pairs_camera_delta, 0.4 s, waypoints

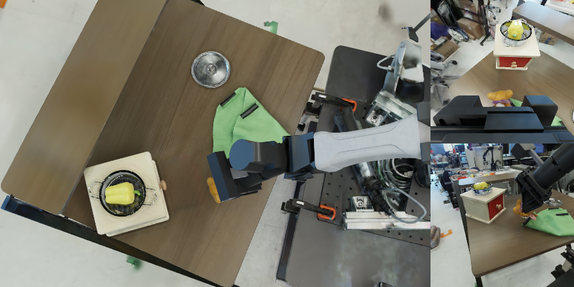R 31 89 1107, -66 35 67, -30 -94 19, 28. Camera 1199, 1 -22 -97

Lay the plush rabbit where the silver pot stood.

position x=+67 y=-158 z=+36 rotation rx=+0.8 ry=+4.2 rz=+21.1 grip=-5
